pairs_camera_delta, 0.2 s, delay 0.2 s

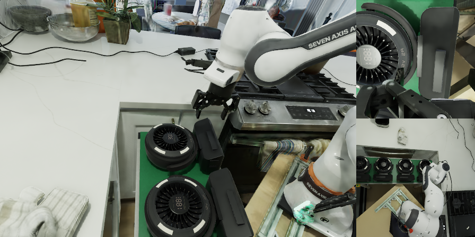R 110 -2 674, -18 74 65, 98 4 22, 89. Camera 486, 15 -76 -63

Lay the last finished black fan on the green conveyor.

position x=+13 y=+5 z=-3 rotation rx=-1.3 ry=+1.1 rz=-0.9 grip=+1
